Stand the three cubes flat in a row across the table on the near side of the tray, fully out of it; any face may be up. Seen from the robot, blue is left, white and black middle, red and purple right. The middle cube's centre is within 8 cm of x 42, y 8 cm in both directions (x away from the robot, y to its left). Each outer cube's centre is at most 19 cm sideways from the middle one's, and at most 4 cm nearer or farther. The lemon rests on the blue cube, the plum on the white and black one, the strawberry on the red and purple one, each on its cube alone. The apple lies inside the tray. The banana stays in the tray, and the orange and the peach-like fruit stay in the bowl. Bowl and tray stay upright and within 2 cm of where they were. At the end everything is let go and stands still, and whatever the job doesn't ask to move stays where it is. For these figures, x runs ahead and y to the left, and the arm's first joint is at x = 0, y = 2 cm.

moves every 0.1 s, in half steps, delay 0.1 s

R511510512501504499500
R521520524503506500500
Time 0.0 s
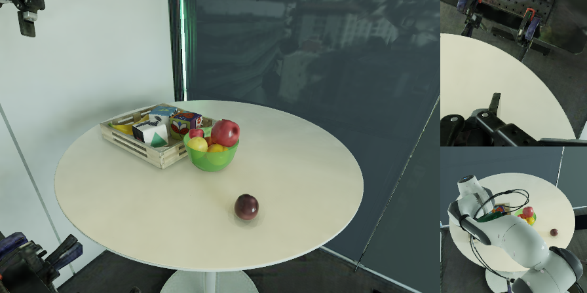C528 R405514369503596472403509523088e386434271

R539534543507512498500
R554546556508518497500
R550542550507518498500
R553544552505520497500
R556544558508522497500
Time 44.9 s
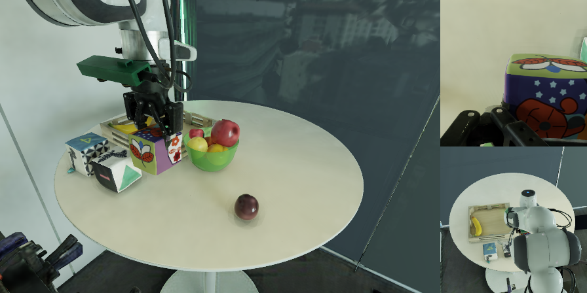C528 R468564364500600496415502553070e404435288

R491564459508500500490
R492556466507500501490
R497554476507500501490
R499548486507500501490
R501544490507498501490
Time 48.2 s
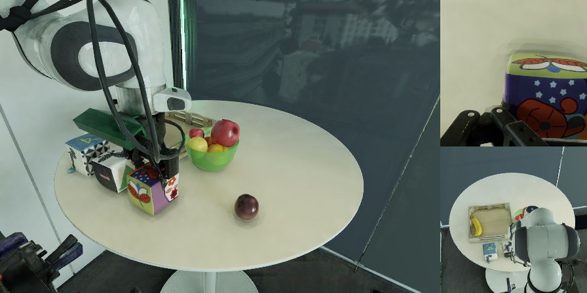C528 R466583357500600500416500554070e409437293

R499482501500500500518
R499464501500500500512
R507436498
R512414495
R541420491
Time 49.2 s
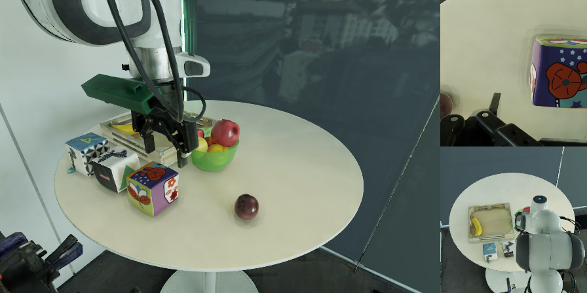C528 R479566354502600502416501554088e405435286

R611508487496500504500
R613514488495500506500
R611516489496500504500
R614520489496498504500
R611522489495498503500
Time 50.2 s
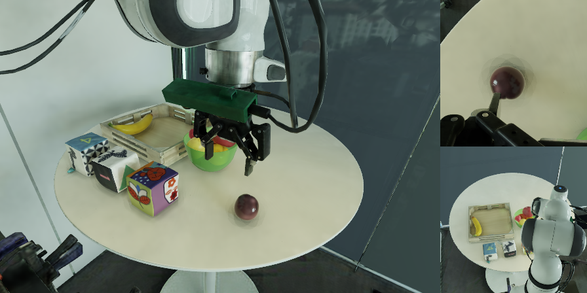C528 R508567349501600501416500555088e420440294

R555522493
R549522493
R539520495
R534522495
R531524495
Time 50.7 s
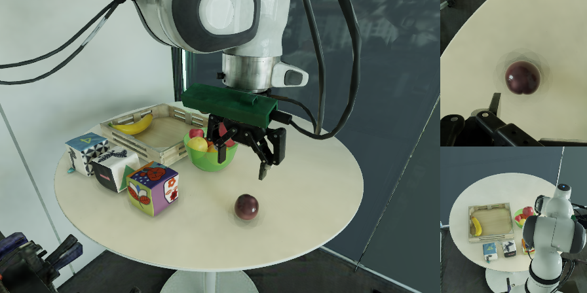C528 R514568349501600501416500555088e424442296

R531526495
R532528494
R529528494
R527524494
R525520496
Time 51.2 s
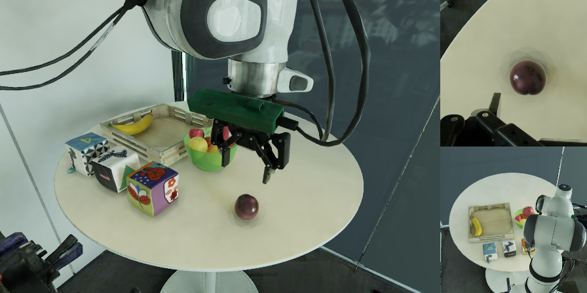C528 R516570348500600501416500555088e426444297

R522516496
R521514497
R520514496
R520514496
R517514496
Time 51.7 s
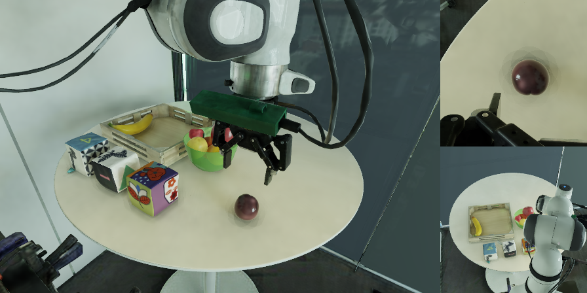C528 R517571348500600500416500554088e427444298

R513510498
R506506500
hold
hold
R497496500
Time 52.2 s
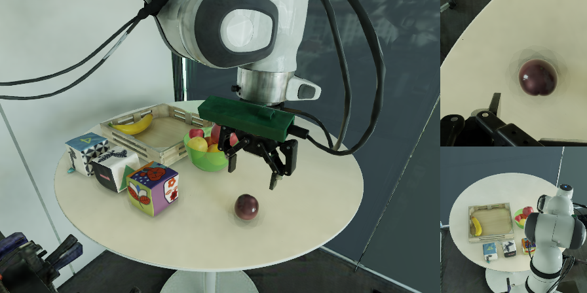C528 R519573348500600499416500554088e429446299

R497496500
R496496499
R496496499
R496496499
R496496499
R496496499
R496496499
R496498499
R496498499
R496500499
R496500499
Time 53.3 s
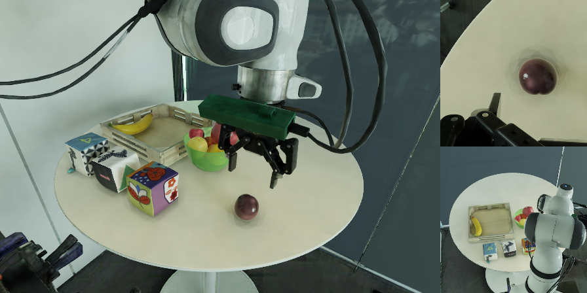C528 R519572348500600499416500554088e429446299

R496502499
R496502499
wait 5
R501516499
R498534496
R500554494
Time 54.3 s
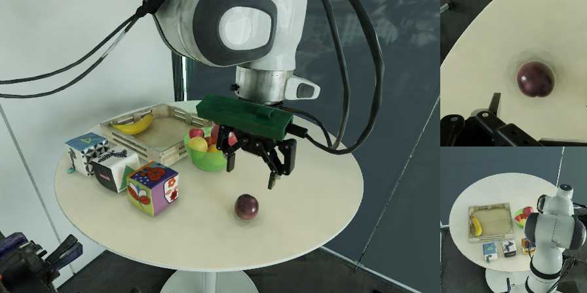C528 R518573347499600499416500554088e429446299

R504568496
R508562500
R513558501
R516552503
R516540506
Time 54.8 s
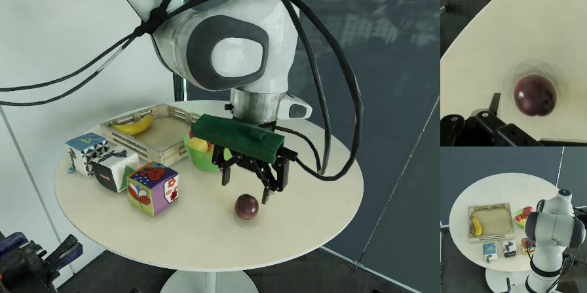C528 R516582346499600499416499554088e431447301

R516538506
R516536506
R516536506
R514532505
R513530506
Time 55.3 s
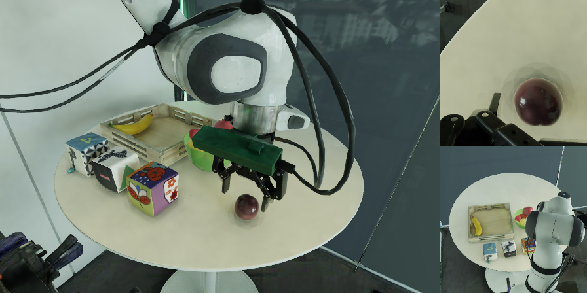C528 R516585346499600499416500555088e433449302

R513530506
R513532506
R513532506
R513528506
R514522505
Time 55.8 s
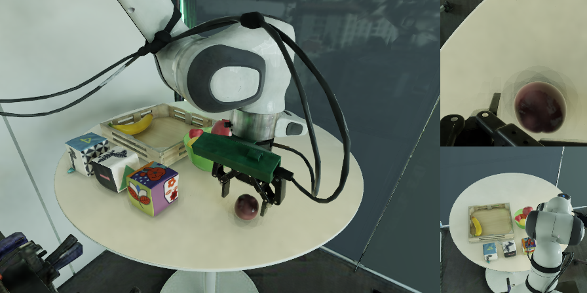C528 R516588346499600499416500554088e434450303

R514518505
R516514506
R516514506
R516514506
R513514506
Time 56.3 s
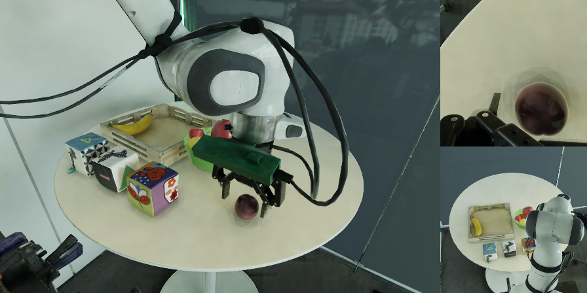C528 R516589346499600499416500554088e435451303

R510510504
R509506505
R507500504
R503498503
hold
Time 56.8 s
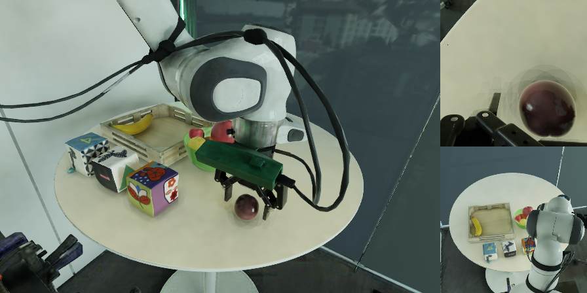C528 R518591347500600500416500554088e437452304

hold
hold
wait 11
R497498497500500500460
R497498497500500500460
R497498497500500500460
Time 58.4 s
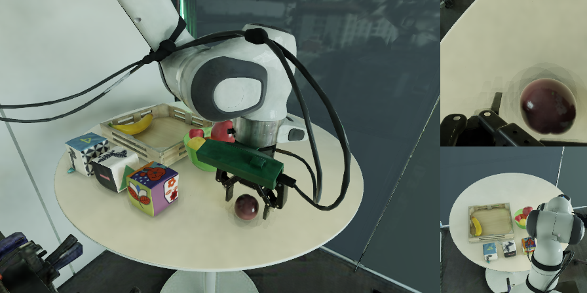C528 R518591347500600500416500554075e437452304

R499498499500500500460
R499498499500500500460
R499498499500500500460
R499498499500500500460
R499498499500500500460
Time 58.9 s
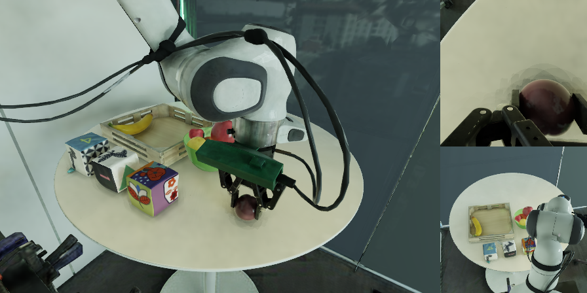C528 R518591347500600500416500554056e437452304

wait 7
R500500500
R500480500
R499460501
R488428505
R478404507
R444394517
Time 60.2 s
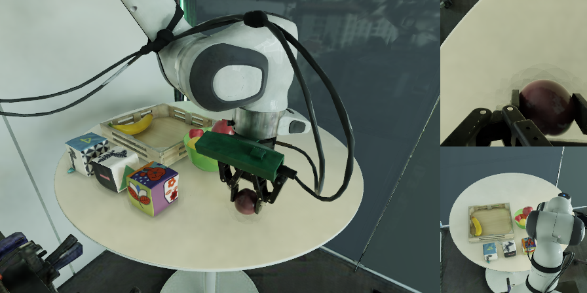C528 R517586347499600500416499554056e433449302

R415392526499504499490
R397416529497506497490
R394438526494506497490
R399456523494506497490
R428474511496506496490
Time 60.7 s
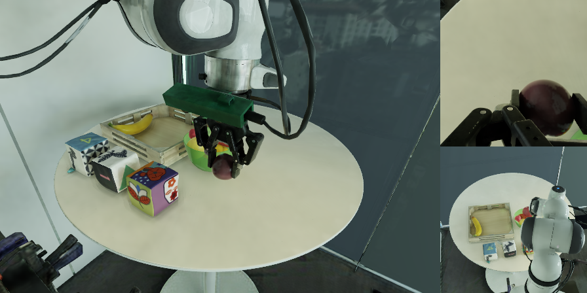C528 R501568354498600501416498554056e419441295

R434482511496506496490
R431484514496506496490
R420484520496508496490
R437486519496506496490
R435486519497506495490
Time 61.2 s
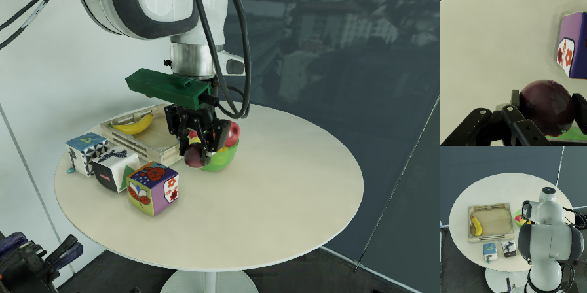C528 R487565358498600501417498555056e411437291

R430486518497506495490
R421488523497506495490
R437490519497506495490
R436492521497506495490
R433492521497508495490
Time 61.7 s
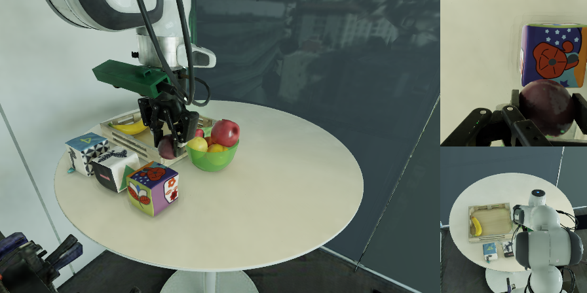C528 R473564362498600501417498556056e405436288

R424494526497508495490
R439494520497506495490
R436496523498506496490
R432496525500506494490
R422498530500508494490
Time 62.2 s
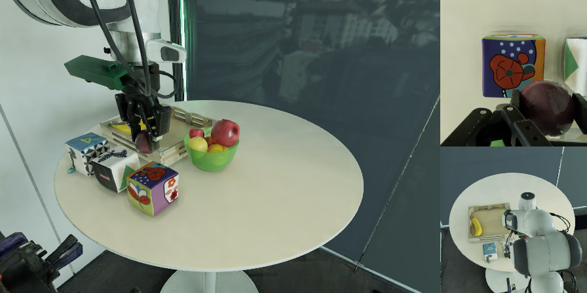C528 R461563366498600500418498557056e401435285

R438498525500508494490
R435502528501508496490
R439504529501508496490
R439506529503508497490
R451506528503508497490
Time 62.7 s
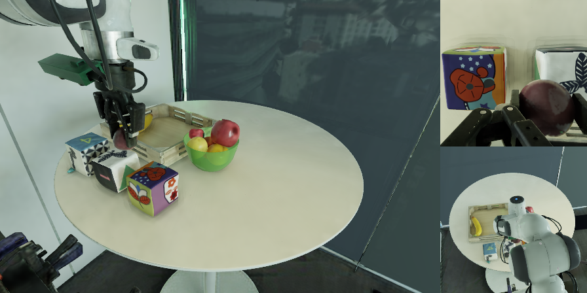C528 R448564369498600498418500557056e397434284

R463514526504508496490
R473518524504506496490
R480522522505506497490
R483522522505506497490
R487520523504506498490
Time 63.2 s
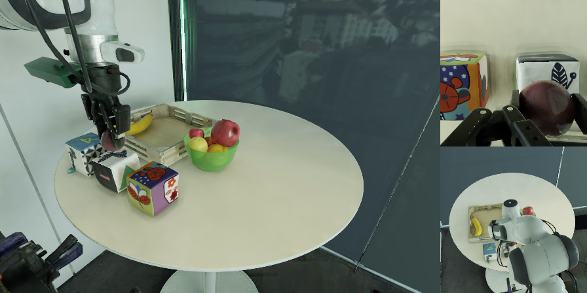C528 R441566371499600498418500558056e396434284

R493522523504506498490
R496524523504506498490
R498528523504508498490
R498530523503508497490
R498524523503506497490
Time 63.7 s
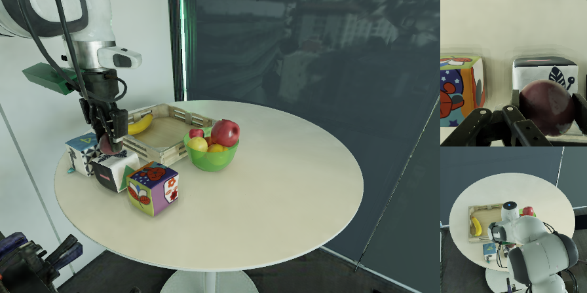C528 R439569371499600498419500558056e396434285

R501518523503506497490
R501512523503506497490
R503510521503506497490
R503508521503504497490
R503508521503504497490
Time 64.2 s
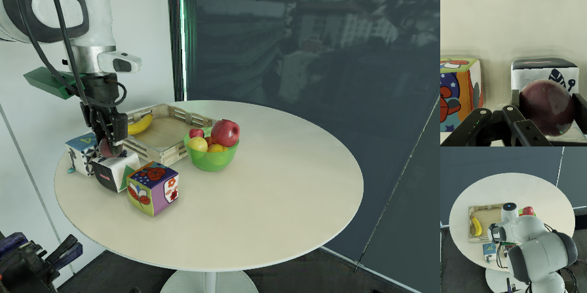C528 R439570371499600498419500559056e397435286

R502508518
R504506514
R505504510
R505500507
R504498504
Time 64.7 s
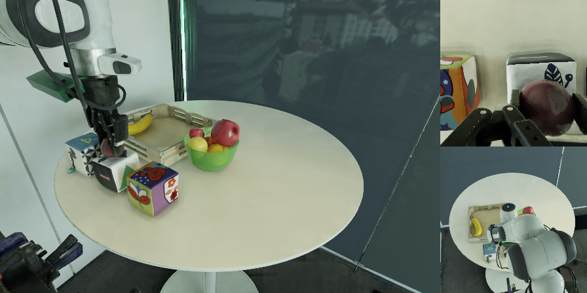C528 R439572373499600499420500560056e398435288

R503498503
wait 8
R500498497
R500498497
hold
hold
hold
hold
R500498497500500500533
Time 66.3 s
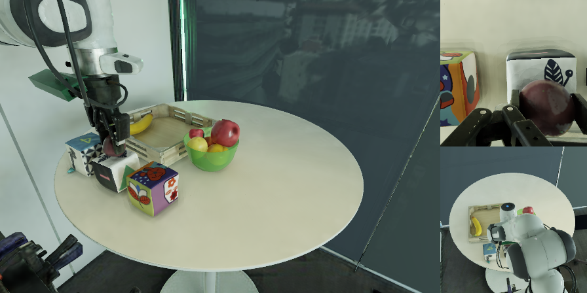C528 R439571374500600499420500560056e398435289

R500498497500500500533
R500498497500500500533
R500498497500500500525
R500498497500500500515
R500498497500500500506
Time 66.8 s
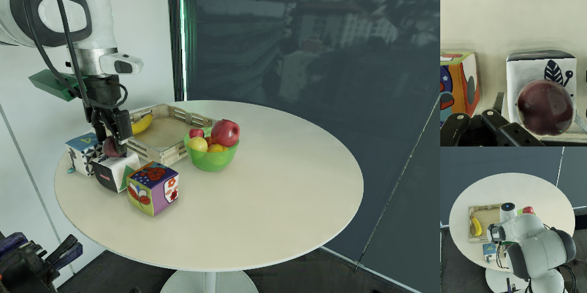C528 R439571374500600499420500560089e398435288

hold
hold
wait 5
R499484499
R500466500
R501434501
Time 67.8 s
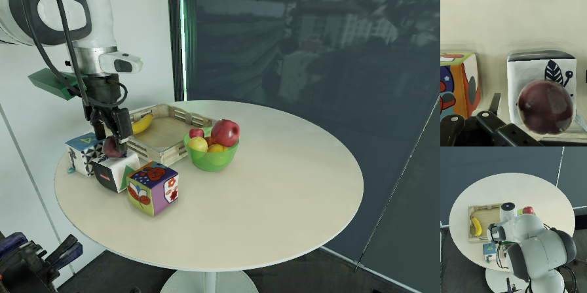C528 R439571373500600499420501560088e398435287

R504408504
R531390517503502500500
R553384528
R573410536
R586438542500500503500
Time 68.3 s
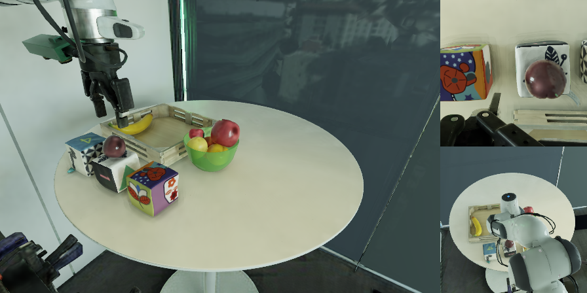C528 R445552375501600500422501562088e394434281

R590466543
R595486547497498503500
R598500552
R598506555497498503500
R600510557
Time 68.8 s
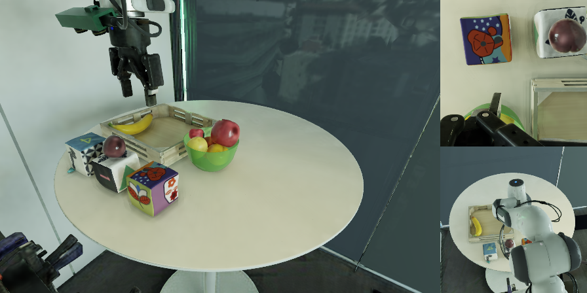C528 R459545379501600500423501564088e398435284

R601510558
R601512558497498503500
R603514559
R603516559
R603518559
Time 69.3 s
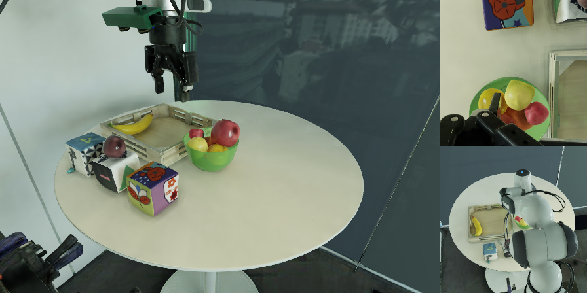C528 R476544385501600500424501565088e408437294

R604522558499496504500
R601524558
R595524555497498503500
R572522548
R562524545
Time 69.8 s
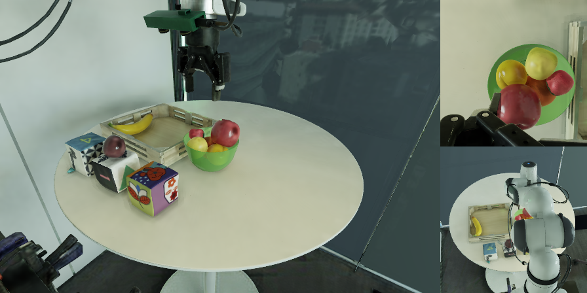C528 R493545391501600500425501566088e418442303

R555524541
R550524537
R546524533
R540524530
R530522527
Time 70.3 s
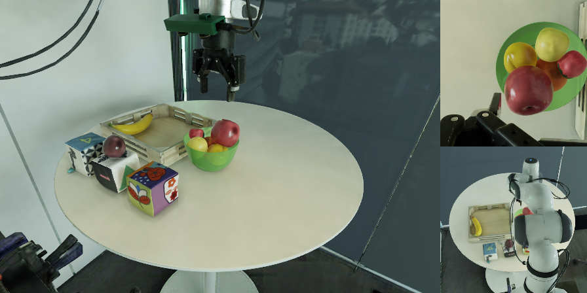C528 R501546395500600499426501567088e424447309

R527524524
R523524523
R524528521
R524530521
R522528520
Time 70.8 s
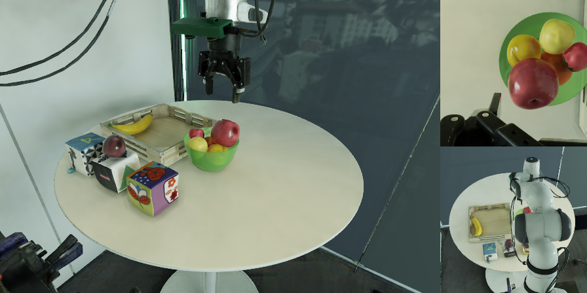C528 R503548397500600499426501567088e426449310

R518526519
R515522519
R512518516
R511516515
R511516515
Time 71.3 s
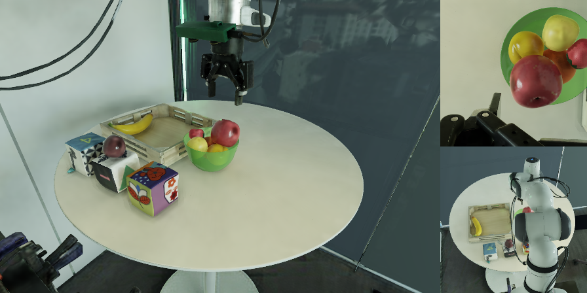C528 R505549397500600499426501567088e427450312

R509516514
R508516512
R505512510
R502506507
R502500504
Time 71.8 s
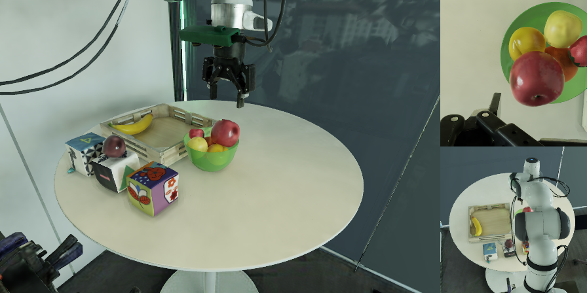C528 R506551399500600499424501565088e428452313

R499496501
R497496500
R496498499
R496498499
R496498499
R496498499
R497498497
R497498497
R497498497
R497498497
R498498496
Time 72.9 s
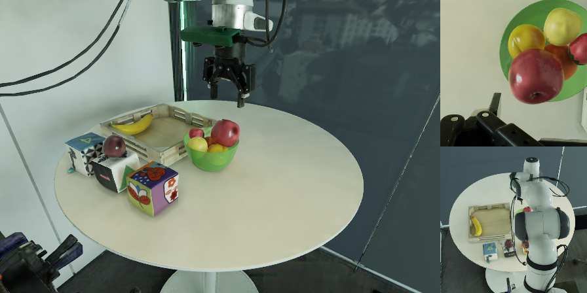C528 R506551399500600499424501565088e429452314

R498498496
R498500496
R497500497
R497500497
R497500497
R503518503500502500500
R510536509
R510558509
R512578511
R515582513
R515578513
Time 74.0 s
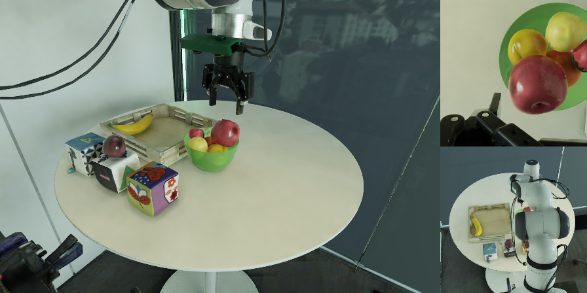C528 R506559398498600497424500565088e430454315

R515566516505502497500
R515556516505502497500
R515550516505502497500
R514548515505502497500
R512540516
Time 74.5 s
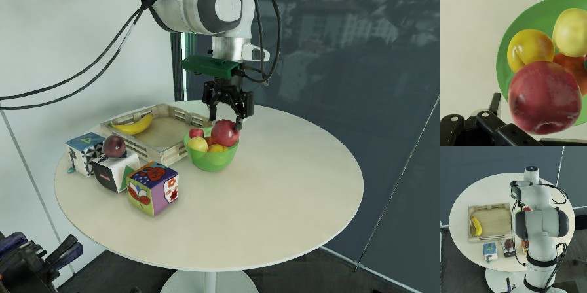C528 R506567398498600498424500565088e432456317

R512538516
R512534516
R512534516
R512530516
R509524511
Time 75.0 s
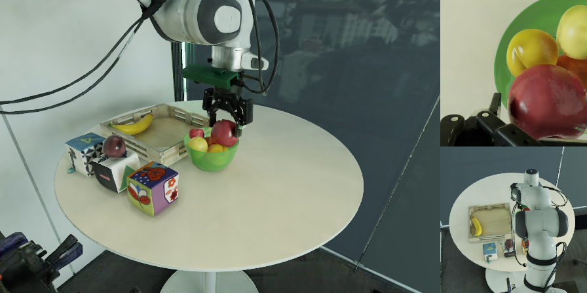C528 R506572398498600498424500565088e433457318

R505518507
R501514501
R501512501
R502508504
R503504505
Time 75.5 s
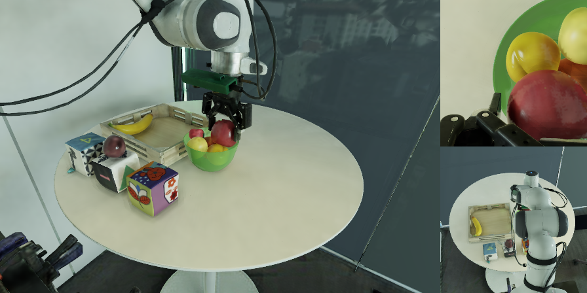C528 R505574397498600498424500565088e433458318

R505500507
R505500507
R505500507
R503502505
R502502504
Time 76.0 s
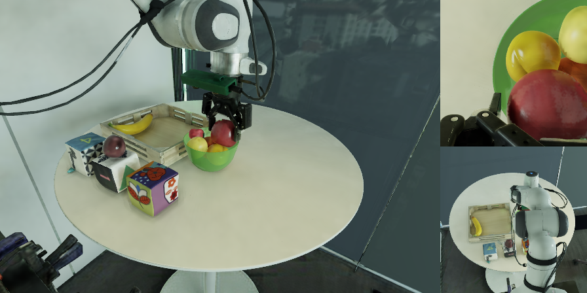C528 R506574398499600499424500565088e433457318

hold
hold
hold
hold
R500500500500502500460
